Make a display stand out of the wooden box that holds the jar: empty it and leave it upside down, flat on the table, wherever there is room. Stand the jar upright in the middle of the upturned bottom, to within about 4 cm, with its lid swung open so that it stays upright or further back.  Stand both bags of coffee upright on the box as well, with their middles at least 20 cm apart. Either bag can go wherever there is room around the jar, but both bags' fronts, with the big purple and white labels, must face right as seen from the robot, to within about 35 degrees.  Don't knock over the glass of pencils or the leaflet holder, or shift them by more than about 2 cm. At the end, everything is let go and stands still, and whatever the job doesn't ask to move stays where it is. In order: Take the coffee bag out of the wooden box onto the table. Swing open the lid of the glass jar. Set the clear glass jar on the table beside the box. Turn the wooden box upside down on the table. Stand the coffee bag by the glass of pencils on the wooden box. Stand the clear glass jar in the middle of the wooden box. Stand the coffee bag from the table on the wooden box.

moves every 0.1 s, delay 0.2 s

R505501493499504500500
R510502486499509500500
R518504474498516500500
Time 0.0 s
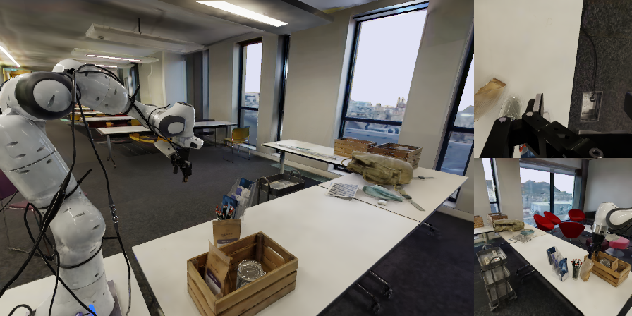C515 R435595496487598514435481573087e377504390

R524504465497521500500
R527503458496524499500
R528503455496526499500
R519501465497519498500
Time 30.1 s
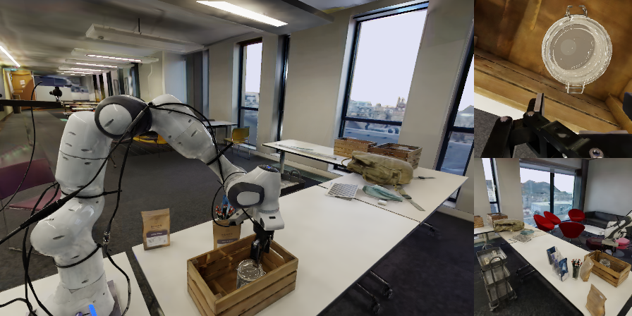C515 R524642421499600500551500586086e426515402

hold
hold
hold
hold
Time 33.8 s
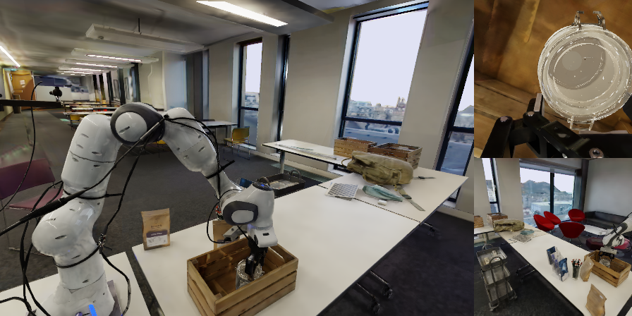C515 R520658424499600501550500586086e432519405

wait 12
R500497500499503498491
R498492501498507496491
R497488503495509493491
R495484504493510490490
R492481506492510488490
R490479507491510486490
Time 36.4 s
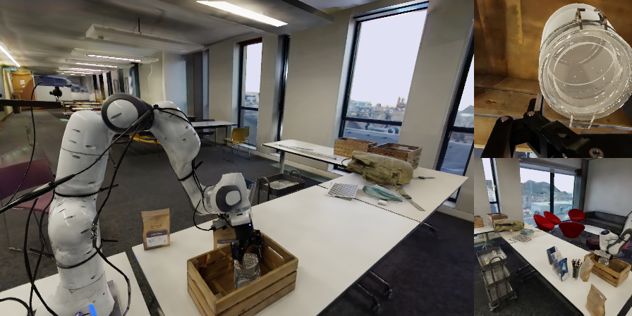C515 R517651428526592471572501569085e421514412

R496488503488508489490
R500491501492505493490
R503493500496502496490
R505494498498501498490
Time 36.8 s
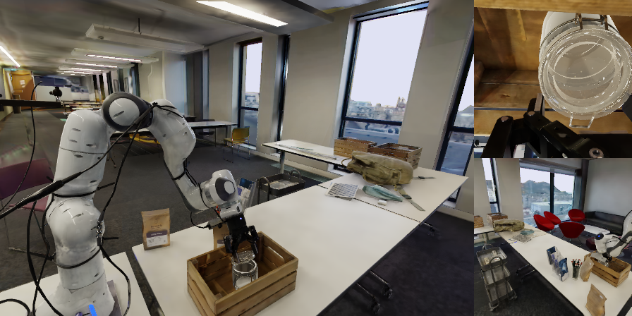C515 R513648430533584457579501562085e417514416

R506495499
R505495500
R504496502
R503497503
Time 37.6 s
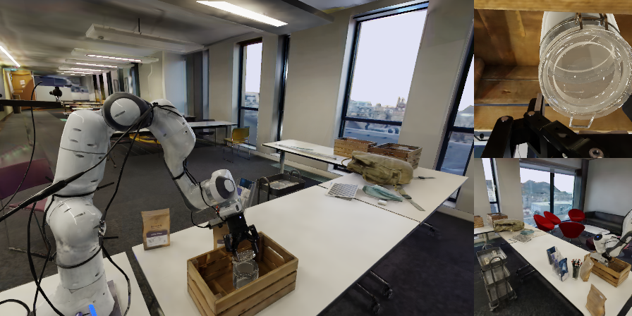C515 R514647430534582454580500560085e417514417

R501499499
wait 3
R501499497500500500514
R502498496
R504495494
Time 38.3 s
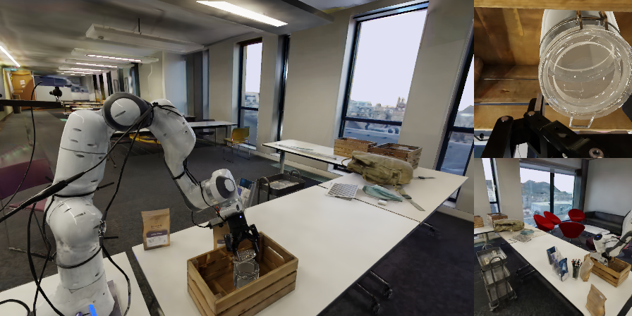C515 R514647430535582454580500560085e417514417

R504493491
R499486494500497502500
R495479497501495503500
R492477500505488506500
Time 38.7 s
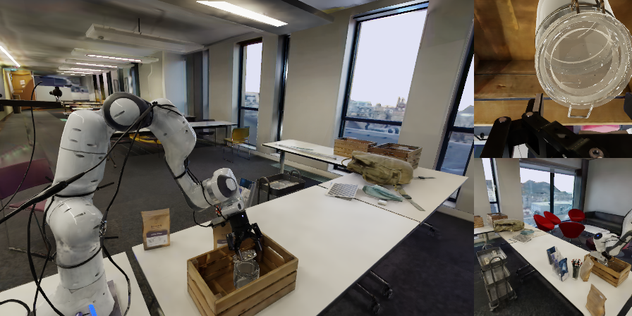C515 R517645429536581454580499560087e417513416

R489478500508483508500
R486484500511479510500
R483490500513477511500
R482494501514476511500
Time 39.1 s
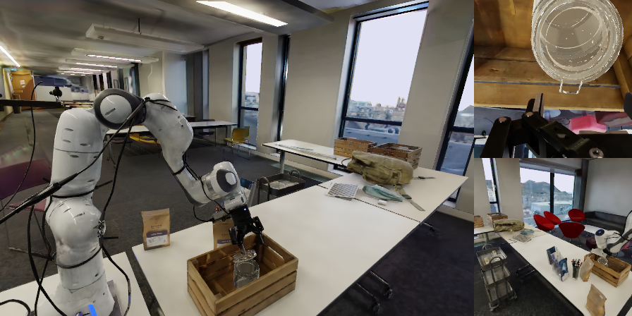C515 R519638430538583459574499568087e414511412

R482496503514475511500
R483497504514475511500
R484496504514475510500
R485496504514475509500
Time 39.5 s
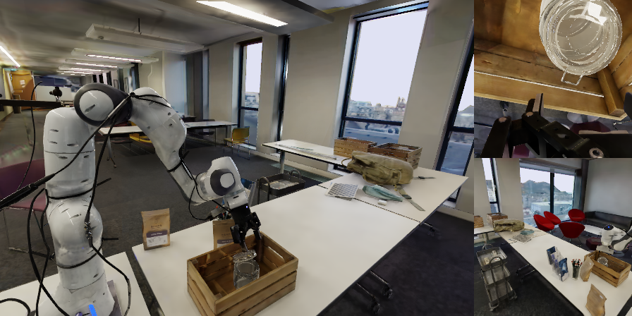C515 R518635430537590477557498582087e409508405

R487495504513475508500
R488495503513475507500
R489495502513475507500
R491495500513475506500
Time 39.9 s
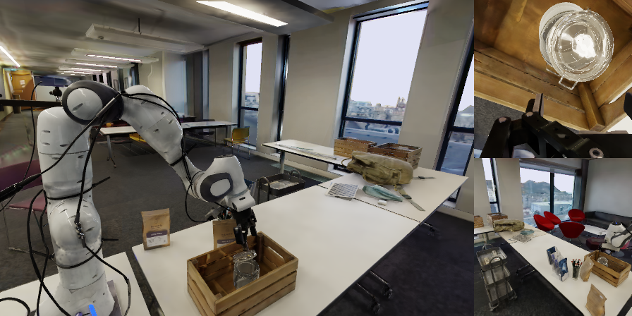C515 R516633432529596497536492593087e407507401

R491496498512475507500
R492496498511476508500
R495494499511476508500
R497495499512476507500
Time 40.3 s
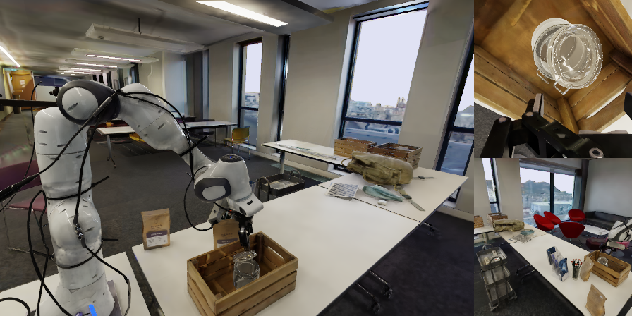C515 R514632433520597515514482597087e406506400

R499497498512476507500
R501501497512477507500
R504504496511477508500
R506508496511477508500
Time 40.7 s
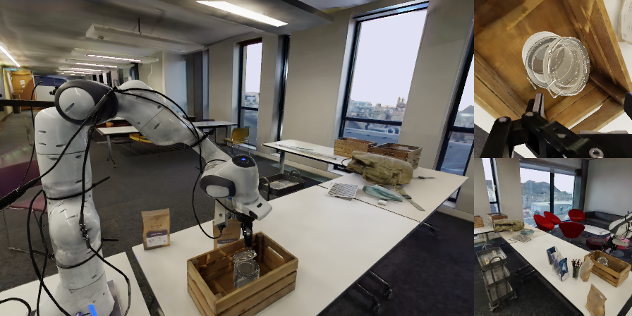C515 R511629433507595530492471595087e407507399

R508510496511477508500
R509513495512478508500
R510514494512478508500
R511516494512478507500
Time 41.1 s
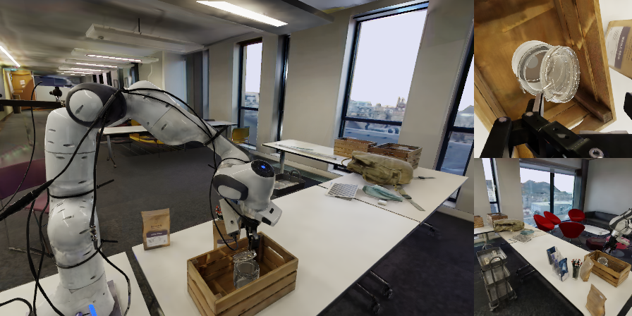C515 R510628433490591540473459587087e414509401

R512517494512478507500
R513522495511480507500
R514526495510482506500
R512534498508488504500
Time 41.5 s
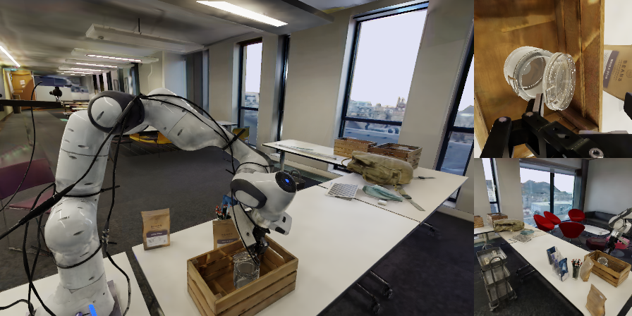C515 R511630431472585545458447574087e424514405

R509538501506494502500
R506531503504498501500
R502526506503500500500
R501521508503501499500
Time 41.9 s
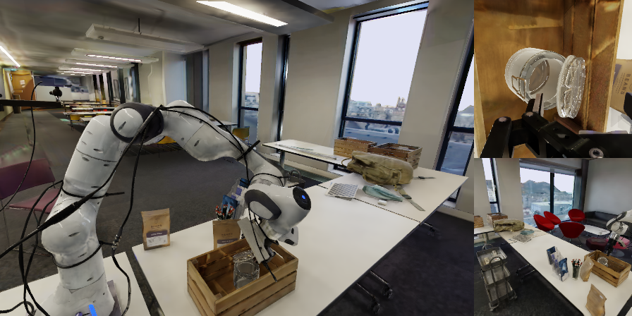C515 R512638430463581545452442565087e434521407

R501519509503501499500
R502517507502502498500
R502518505502502498500
R502518504502502497500
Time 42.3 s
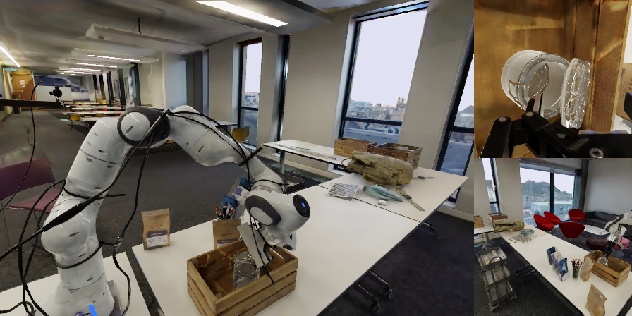C515 R511642432460580545452440564087e437524409

R501518504502502497500
R500518504502502497500
R499518504502503497500
R499517504502503497500
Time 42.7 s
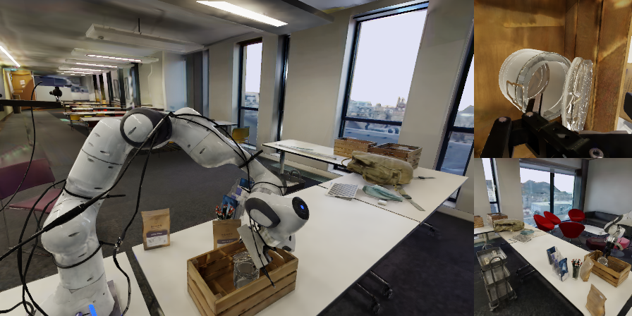C515 R510645434460580545452440563087e438524409

R499515502501503498500
R500512501501502498500
R501511500501502497500
R502510500501502497500
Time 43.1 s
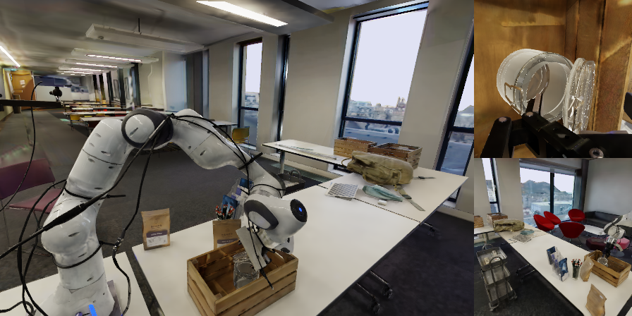C515 R510647435460580546452440563087e438525410

R502510500501502497500
R501510500501502498500
R500508500501502498500
R500506500
R500503499
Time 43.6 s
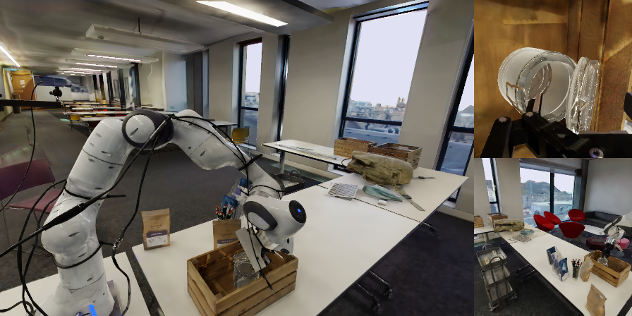C515 R510648435462580546451440564087e438525410

hold
R501498499
R501498500
R501498500
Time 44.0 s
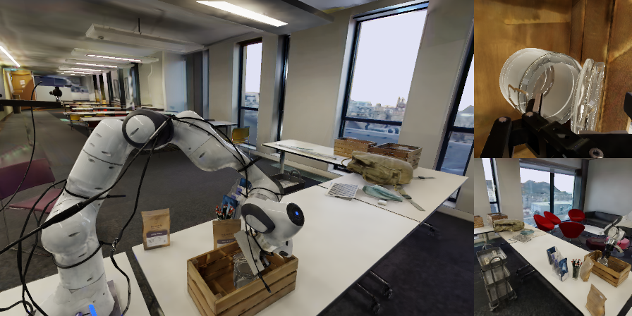C515 R510650435463580547451440564087e438525410

R501498500
R501498501
R501498501
R501498501
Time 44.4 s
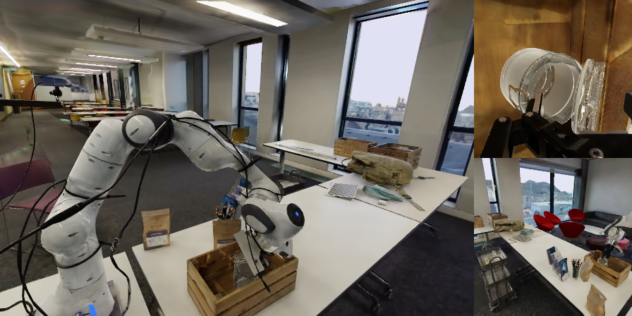C515 R510650435463580547451440564087e438525410

R501498500
R501498500
R501498500
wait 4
R498496501500500501460
R498492503500500501460
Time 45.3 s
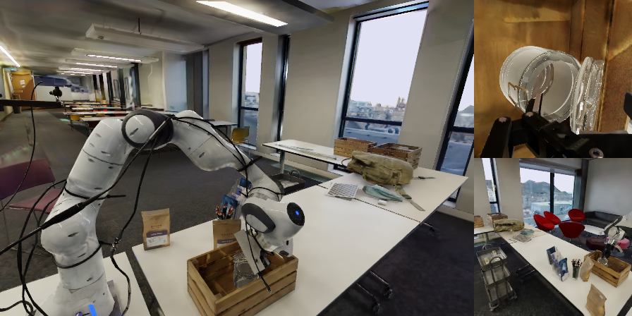C515 R510649435463580547451440564087e438525410

R497488505500500501460
R496484507500500501460
R495482508500500501460
R493482508499500502460
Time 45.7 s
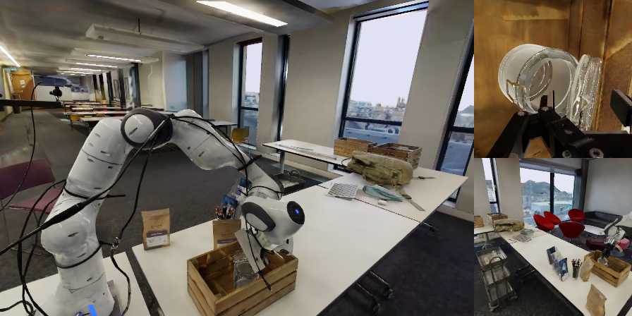C515 R511648436464580547451440563060e437524409

R491486506499500503460
R490491504499500503465
R490494502498500503475
R492499499498500502480
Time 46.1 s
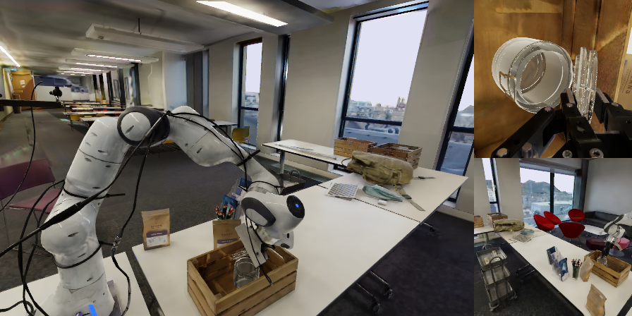C515 R511644438465580549450440563022e436523409

R491499500491500497482
R490496502485500493482
R488494505479500488482
R487493506477501485490
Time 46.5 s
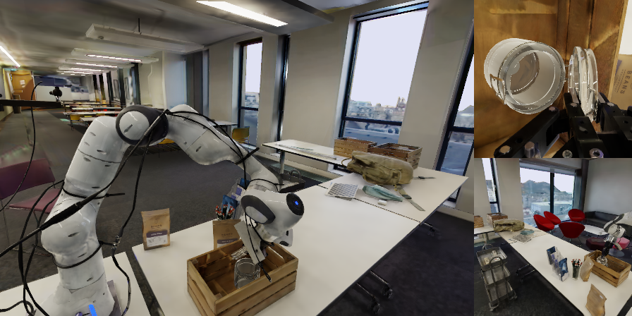C515 R511642439465581547450441564018e434521409

R487493506477502484490
R486494504478502483490
R487495503478502483490
R487496502479502483490
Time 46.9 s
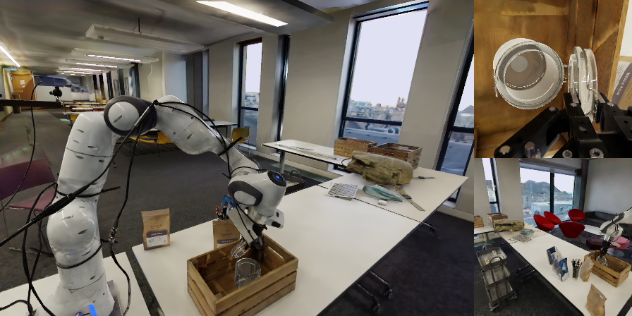C515 R509641442477593527443464574018e424516411

R488498502479501483490
R489499503480501484490
R490500503481501485490
R491501502484502486490
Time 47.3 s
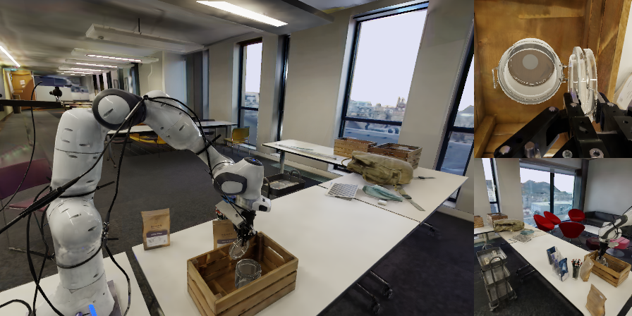C515 R506641445493600505439492579018e415511411

R493501500487502488490
R494502499487501489490
R496502498487501489490
R496503499487501489490
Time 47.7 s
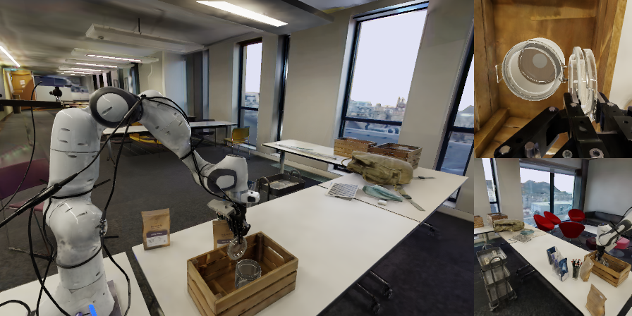C515 R504642447507599488439514578018e412510412

R498502499491501492490
R500500499495501495490
R503499497497501497490
R504499496
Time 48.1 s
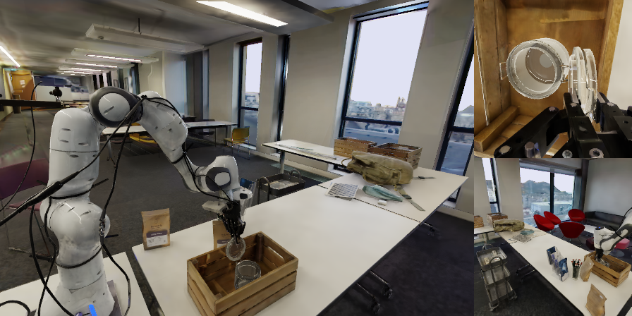C515 R502643448515596477441528576018e410510414

R504499496
R503499497
R503499498
hold
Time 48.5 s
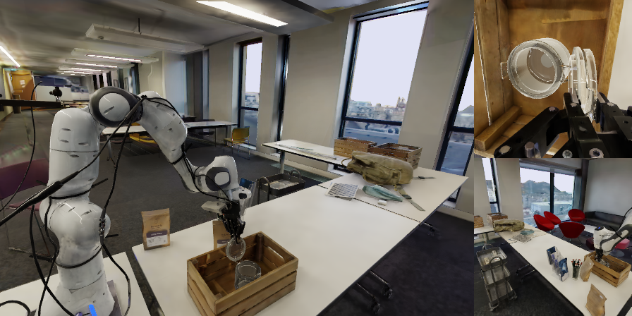C515 R502642447516596475442530576018e410510414

hold
hold
hold
R501499500500500500521
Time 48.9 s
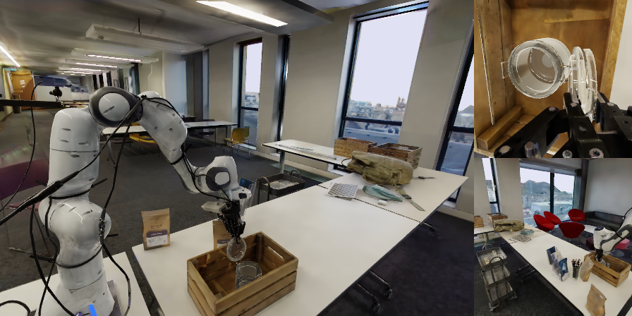C515 R502642447517595475443531576018e410510414

R501499500500500500521
R501499500500500500521
R500499500500500500513
R496488504
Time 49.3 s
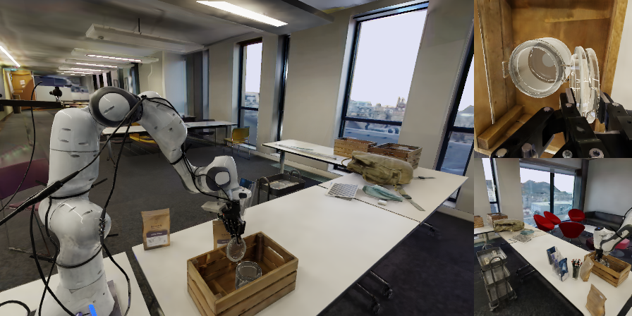C515 R503642447518595474443531576031e410510414

R492477507
R491460509501503501500
R490446509502507501500
R496455502504514501500
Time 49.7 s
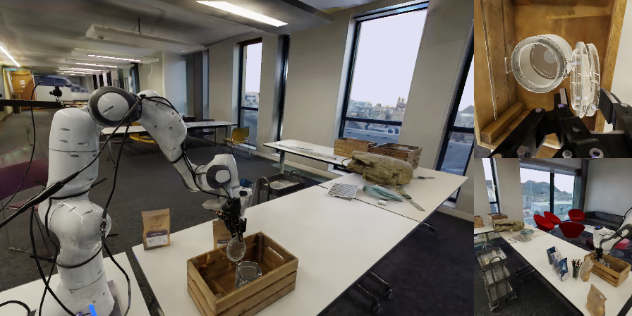C515 R503639448518595474443531576039e409510413

R502469496505520501500
R507486490506524502500
R512498487506526502500
R515503486506527502500
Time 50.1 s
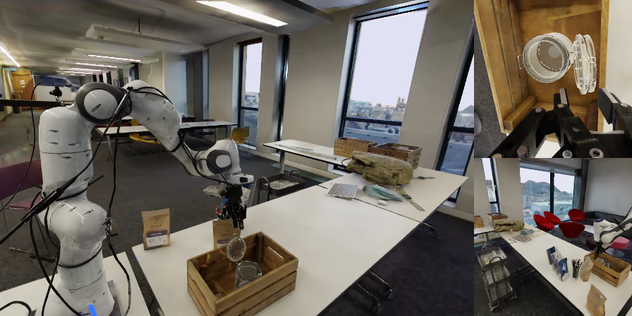C515 R504626449517596476454529584039e405507408

R517505487506527502500
R518507488505527502500
R519507489505527502500
R519509490506527502500
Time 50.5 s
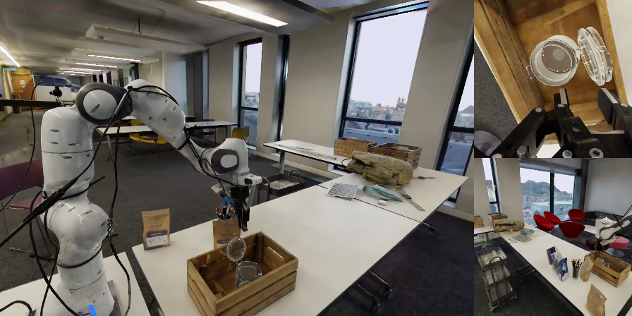C515 R509625444511597479478523595039e407508408

R518510491506527502500
R517513491506527502500
R516515492506527502500
R515519493506528502500
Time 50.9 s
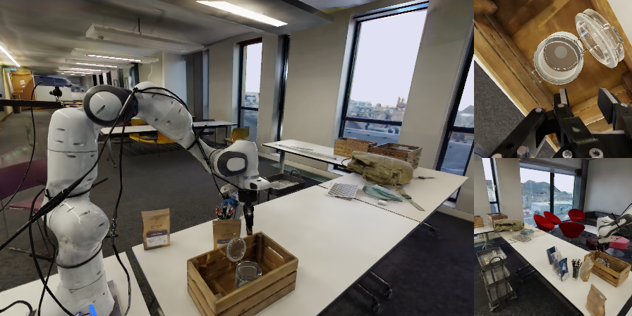C515 R515626440507598483504517598039e411510410

R514522494506528501500
R513528495506527501500
R512532497506527500500
R512540499507527500500
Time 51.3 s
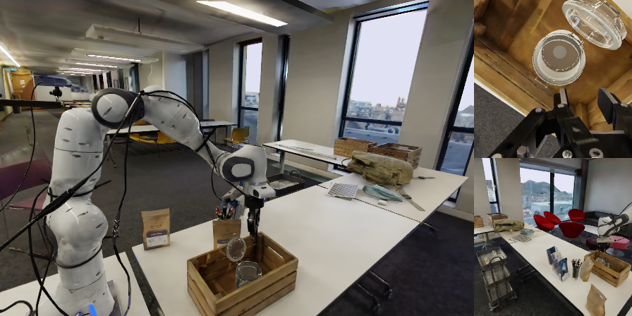C515 R518630437502599487531512594039e415512413

R511545499507527499500
R510549500507527499500
R508551500507527499500
R505539501505520500500
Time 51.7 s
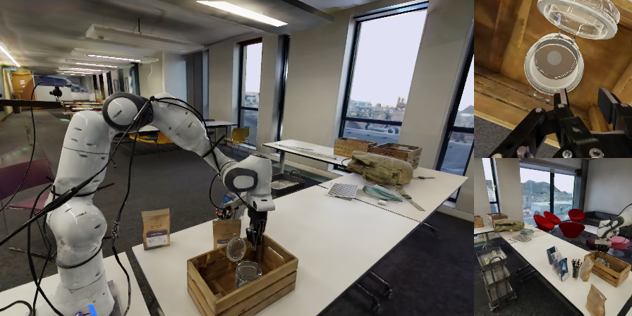C515 R521639436500600493555506583039e420515417

R504536501505517500500
R503532502505515500500
R504530503505514499500
R503528502504512499500
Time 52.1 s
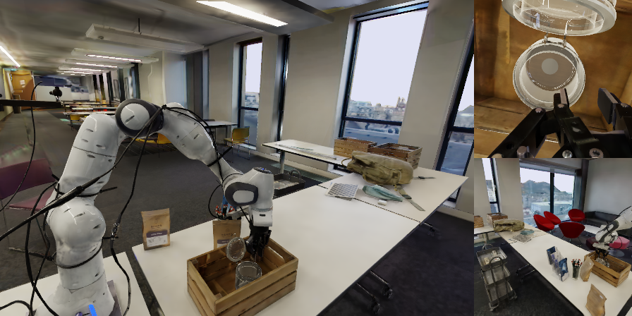C515 R522650435499600496571503571039e425520421

R502522502503509499500
R502520502503506500500
R501517502503504500500
R502517502503503500500
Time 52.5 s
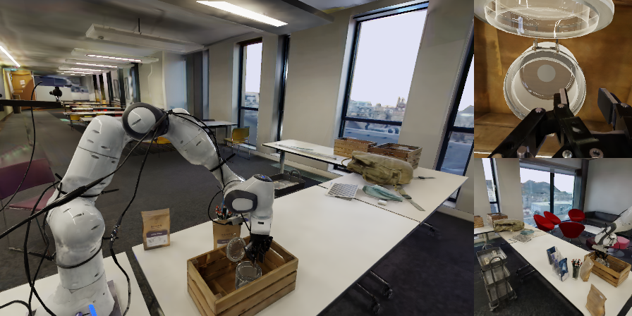C515 R523656435499600498577502564039e428522423

R502516501503503500500
R502517501503503500500
R502517502503502500500
R503515502502502500500
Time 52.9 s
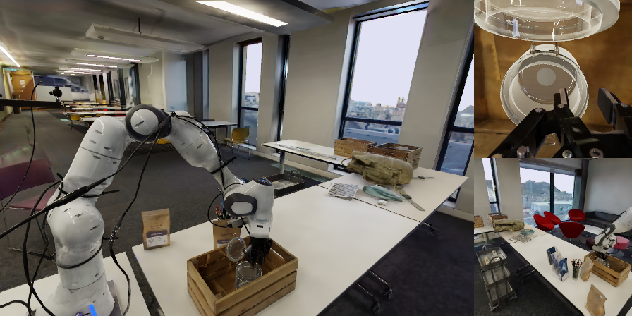C515 R522659435499600499578501562039e429524424

R503512502
R503510502
R503508502503501499500
R502507502503501499500
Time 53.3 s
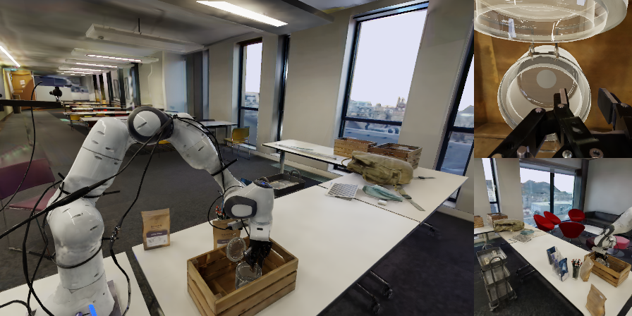C515 R522662435499600499579502561039e430525425

R501506501
R500504500
R500502500
hold
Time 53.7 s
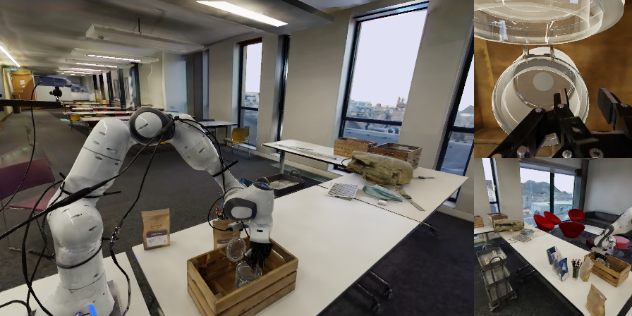C515 R523663436500600501580500560039e431525425

hold
hold
R500499500500500500461
R500499500500500500461
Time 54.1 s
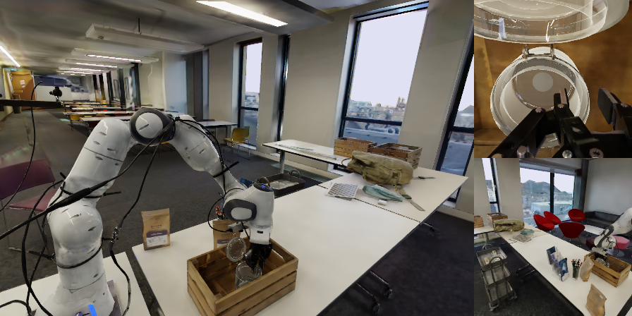C515 R523664436500600501580500561039e432526424

R500499500500500500463
R500499500500500500473
R500499500500500500483
R499499500500500500489
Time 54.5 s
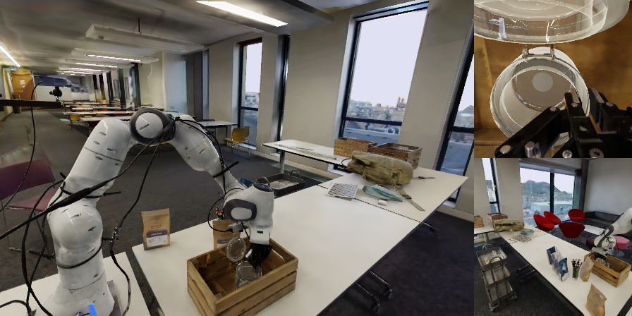C515 R523664436500600501579500561014e432526424

R499499500500500500488
R499499500500500500488
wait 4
R499486500
R499472500
R499448500
R498426500
R495410500
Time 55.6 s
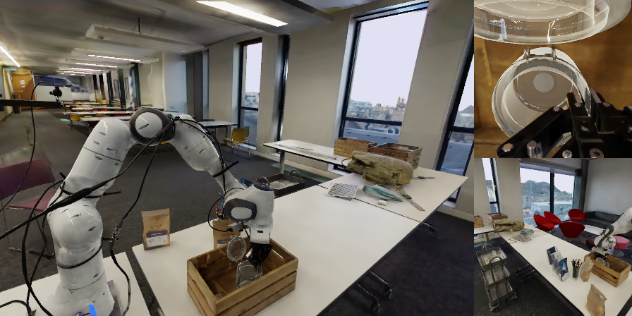C515 R524662436500600501579499561011e431524424

R493427501501502502490
R492426500500502502490
R481432502499502502490
R471430506498502502490
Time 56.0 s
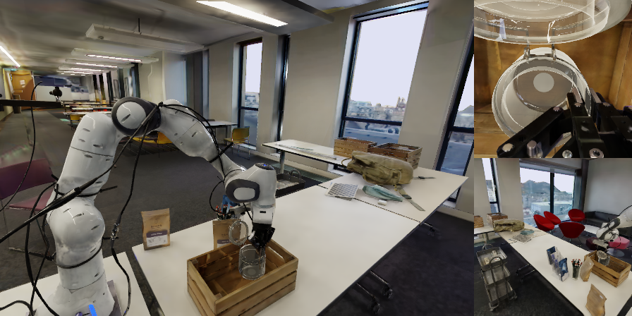C515 R525642436501600502578498562011e423517418

R459447513
R450464516500501502490
R443482515
R451492509
